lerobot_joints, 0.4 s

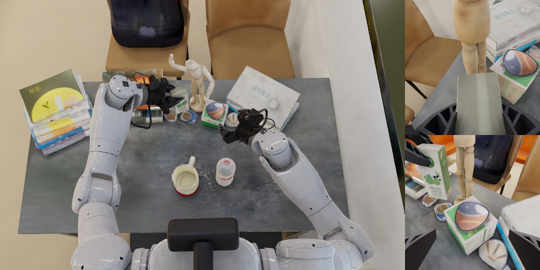R joints 98 51 -118 -108 35 40 3, 482 -93 146, 66 48 -58, 59 -81 0, 80. L joints 48 -71 -66 -56 8 21 -67, 584 90 140, 31 -68 -66, -91 -40 0, 35. Camera 13 -9 1305, 34 1 -94, -1 -100 -2
{"right_j1.pos": 98.2, "right_j2.pos": 51.2, "right_j3.pos": -118.4, "right_j4.pos": -107.6, "right_j5.pos": 35.1, "right_j6.pos": 40.1, "right_j7.pos": 3.3, "right_grip.pos": 89, "left_j1.pos": 48.0, "left_j2.pos": -70.7, "left_j3.pos": -66.4, "left_j4.pos": -56.2, "left_j5.pos": 8.2, "left_j6.pos": 21.0, "left_j7.pos": -66.7, "left_grip.pos": 39}

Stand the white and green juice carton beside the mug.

{"right_j1.pos": 98.2, "right_j2.pos": 51.2, "right_j3.pos": -118.4, "right_j4.pos": -107.6, "right_j5.pos": 35.1, "right_j6.pos": 40.1, "right_j7.pos": 3.3, "right_grip.pos": 90, "left_j1.pos": 54.6, "left_j2.pos": -68.0, "left_j3.pos": -67.8, "left_j4.pos": -66.5, "left_j5.pos": 7.5, "left_j6.pos": 25.4, "left_j7.pos": -66.2, "left_grip.pos": 0}
